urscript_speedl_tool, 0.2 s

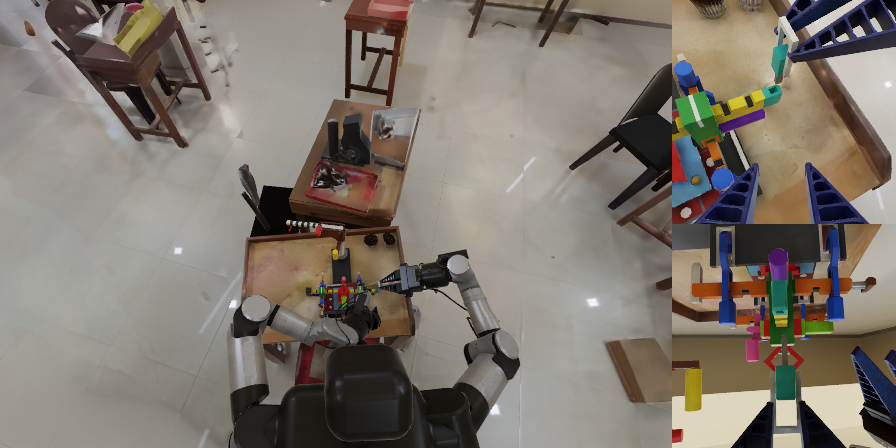R 144 1117 380, -86 51 -1, 0 -1 -100, 18. L 106 1145 309, 41 66 63, 90 -17 -40, 32. Camera 1338, -2 87 50, 100 2 0

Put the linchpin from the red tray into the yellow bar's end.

speedl(in_tool([-0.003, 0.004, 0.002, 0.00, 0.00, 0.00]), a=5) # right
rq_move(255) # right
speedl(in_tool([0.000, 0.000, 0.000, 0.00, 0.00, 0.00]), a=5) # left
rq_move(175) # left
